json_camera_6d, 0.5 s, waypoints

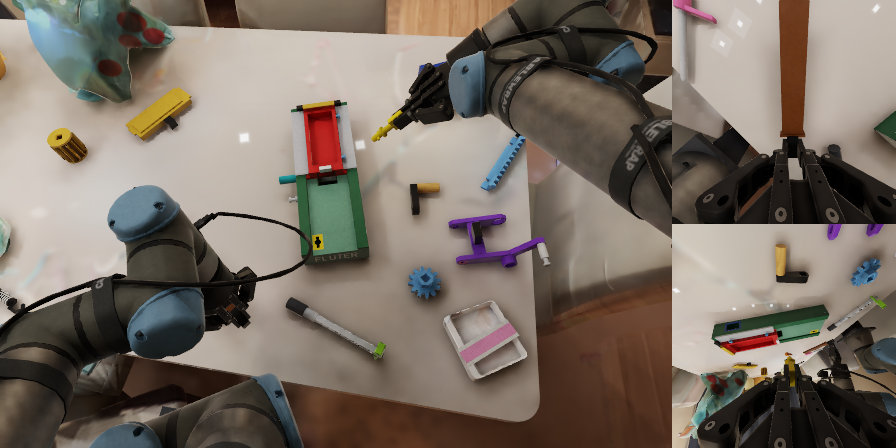R 111 -179 708, -70 46 54, 4 78 -62, 11. L -171 163 732, 18 56 81, 71 -64 28, 17. Camera 758, -8 -46 -88
{"right": {"position": [0.111, -0.179, 0.708], "rotation": [0.713, 0.414, 0.566, 0.039, 0.783, -0.621], "gripper": 0.011}, "left": {"position": [-0.171, 0.163, 0.732], "rotation": [-0.676, -0.526, 0.516, 0.714, -0.641, 0.282], "gripper": 0.017}}

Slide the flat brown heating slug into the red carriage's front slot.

{"right": {"position": [0.112, -0.179, 0.708], "rotation": [0.713, 0.414, 0.566, 0.038, 0.783, -0.621], "gripper": 0.000}, "left": {"position": [-0.071, 0.072, 0.730], "rotation": [-0.227, -0.764, 0.604, 0.967, -0.253, 0.044], "gripper": 0.000}}
